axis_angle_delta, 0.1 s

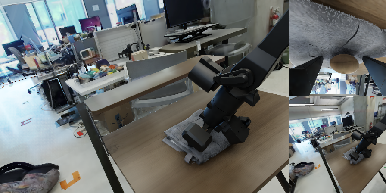R 533 135 30, 53 14 -84, -30 95 -3, 84. Camera 193 428 372, 84 -37 -40, -48 -85 -21

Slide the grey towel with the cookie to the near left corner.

position: -2.8 4.1 -0.2; rotation: -0.02 0.09 1.00 5.0; gripper: 8.6
